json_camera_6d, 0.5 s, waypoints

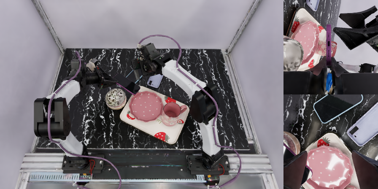R 8 -106 990, -35 -3 94, 90 -27 33, 87. L -138 -70 943, 83 -16 53, 34 -61 -72, 8. Camera 959, 0 -50 -86
{"right": {"position": [0.008, -0.106, 0.990], "rotation": [-0.249, -0.961, -0.119, 0.904, -0.275, 0.329], "gripper": 0.087}, "left": {"position": [-0.138, -0.070, 0.943], "rotation": [-0.442, -0.776, 0.450, 0.341, -0.609, -0.716], "gripper": 0.008}}

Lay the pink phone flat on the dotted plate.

{"right": {"position": [-0.051, -0.082, 0.927], "rotation": [-0.558, -0.778, -0.288, 0.447, -0.574, 0.685], "gripper": 0.088}, "left": {"position": [-0.138, -0.070, 0.943], "rotation": [-0.442, -0.776, 0.450, 0.341, -0.609, -0.716], "gripper": 0.000}}
